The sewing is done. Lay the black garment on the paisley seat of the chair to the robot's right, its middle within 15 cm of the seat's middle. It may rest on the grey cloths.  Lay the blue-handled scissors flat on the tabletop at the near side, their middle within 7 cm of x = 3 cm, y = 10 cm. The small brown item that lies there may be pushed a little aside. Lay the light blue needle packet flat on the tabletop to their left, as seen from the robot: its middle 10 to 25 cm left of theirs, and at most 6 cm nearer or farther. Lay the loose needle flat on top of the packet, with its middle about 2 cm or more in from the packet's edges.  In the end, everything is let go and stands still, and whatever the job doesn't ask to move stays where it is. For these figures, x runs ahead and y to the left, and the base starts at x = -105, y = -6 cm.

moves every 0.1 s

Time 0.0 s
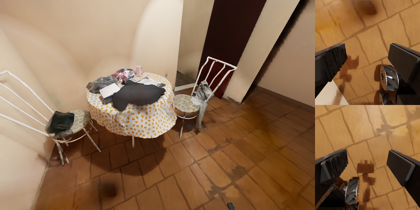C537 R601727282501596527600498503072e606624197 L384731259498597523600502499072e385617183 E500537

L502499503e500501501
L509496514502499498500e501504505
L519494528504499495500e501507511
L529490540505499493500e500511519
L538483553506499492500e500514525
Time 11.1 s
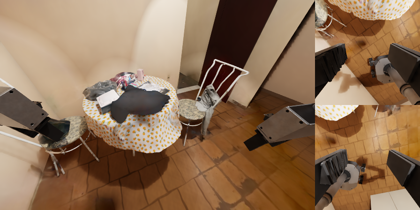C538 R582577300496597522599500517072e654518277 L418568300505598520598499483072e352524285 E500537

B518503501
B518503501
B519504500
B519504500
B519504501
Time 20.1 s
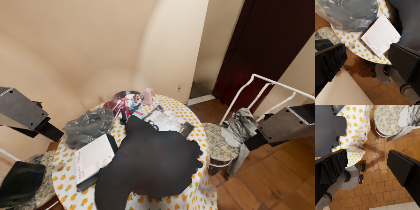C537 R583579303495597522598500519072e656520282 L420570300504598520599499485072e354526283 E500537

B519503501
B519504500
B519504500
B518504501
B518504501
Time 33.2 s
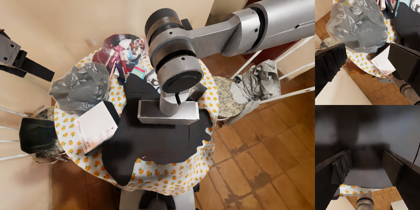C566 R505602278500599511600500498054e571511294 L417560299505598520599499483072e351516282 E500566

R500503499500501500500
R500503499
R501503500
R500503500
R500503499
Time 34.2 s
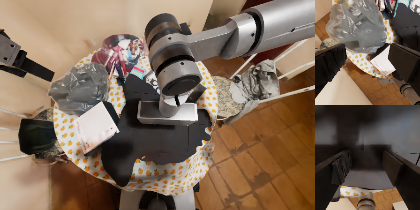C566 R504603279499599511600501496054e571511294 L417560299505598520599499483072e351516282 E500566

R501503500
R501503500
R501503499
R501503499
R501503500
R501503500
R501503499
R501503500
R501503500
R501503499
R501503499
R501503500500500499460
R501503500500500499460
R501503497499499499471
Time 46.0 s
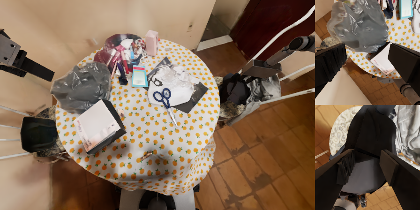C566 R642649363503599514598500479045e649542289 L417560299505598520599499483072e351516283 E500566

R451468498498496506500e501485499
R436450496499494507500e501479498
R431436492501493506500e503474496
R436425488502492503500e503471494
R445421482504491500500e504471492
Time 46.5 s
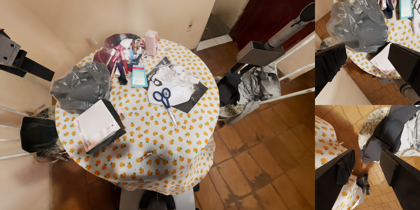C566 R609617357494599513599508490045e650531287 L417560299505598520599499483072e351516282 E500566

R459423479507492497500e506472489
R473429479509494495500e506476488
R484440482510496495500e506480488
R492456485508498496500e505485490
R497475492505499498500e503492494
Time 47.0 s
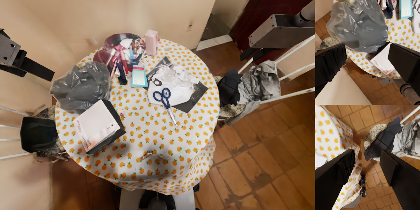C566 R598586347500596526600501499045e653520282 L417560299505598520599499483072e351516282 E500566

R499491497e501498498
hold
hold
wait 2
R494500500500499499500e495498504
R477500501500498498500e485494511
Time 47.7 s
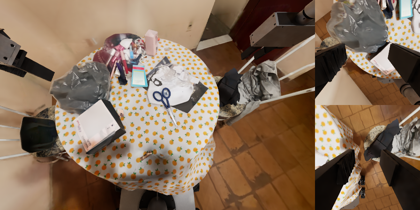C566 R596585346501596527600499500045e650518283 L417560299505598520599499483072e351516283 E500566

R454501499501495498500e471490520
R434505494501492498500e459488525
R419510485501490498500e446488529
R407516472500488498500e435491529
R402523458498487498500e426496526
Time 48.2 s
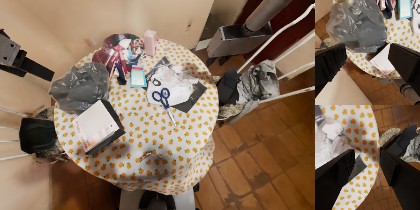C566 R560588340500596529599496513045e628513295 L417560299505598520599499483072e351516282 E500566

R405528445496487499500e423501520
R413531435495487500500e426506513
R426530431495488500500e432510507
R443526434495490500500e443511501
R459520446495492500500e457510498
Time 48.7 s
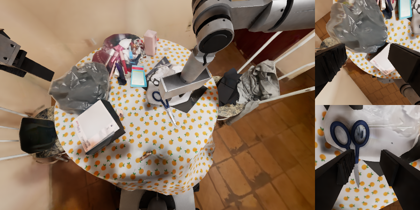C566 R516603307494598521594499534045e590515301 L417560299505598520599499483072e351516282 E500566

R477512467497495500500e474507498
R492505488e491503499
R499502498
hold
hold
hold
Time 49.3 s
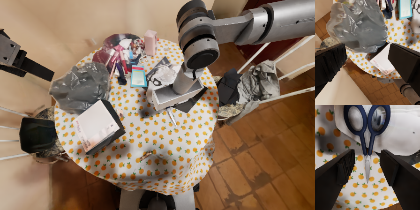C566 R510606298493598518592500539045e584517301 L417560299505598520599499483072e351516282 E500566

R501504499498500499491
R501508499496500498491
R500506499497500499500
R500506498497500499500
R501507498497500499500
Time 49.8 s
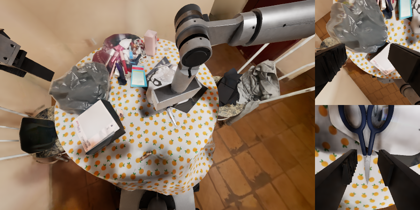C566 R511609298495599513592500538037e583520301 L417560299505598520599499483072e351516282 E500566

R501507499497500499500
R500506499
R500506499498499499500
R501505499497499499500
R500505499
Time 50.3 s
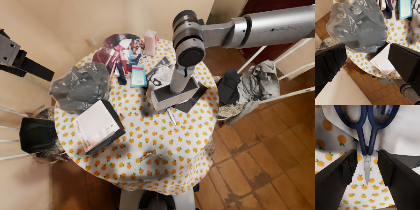C566 R511612297497600508592500539037e583522302 L417560299505598520599499483072e351516282 E500566

R500504499498500499500
R501503499
R500504499
R500503499499500499500
R500503499
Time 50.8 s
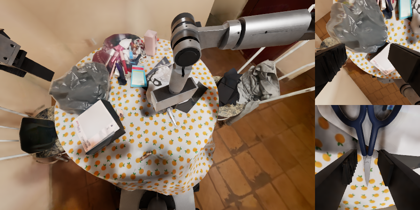C566 R511613297498600506592499539037e582524302 L417560299505598520599499483072e351516282 E500566

R500503499498500500500
R500503499
R500503500
R501503500499500499500
R501503499
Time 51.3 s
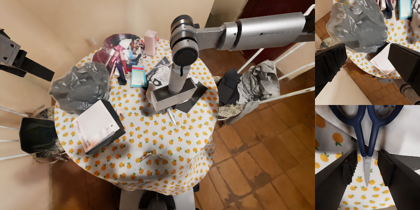C566 R511615297499600504592499539037e582525302 L417560299505598520599499483072e351516282 E500566

R500503499499500500500
R500502499498500500500
R500502500
R500503500499500499500
R500502499
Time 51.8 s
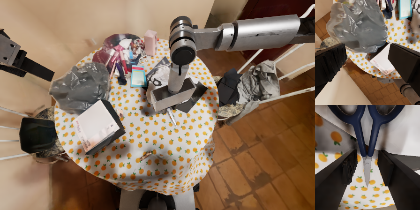C566 R511615297500600502592499539037e581526302 L417560299505598520599499483072e351516282 E500566

hold
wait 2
R500501500500499500494
R500501500500499500494
R500500500500500500489
R500500500500500500489
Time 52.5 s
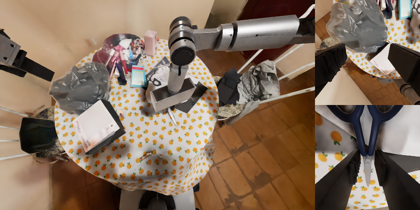C566 R511615296500600502592499539024e581526302 L417560299505598520599499483072e351516282 E500566

R500501500500500500489
R500501500500500500489
R500500500500500500489
R501500500500500500494
R500501500500500500494
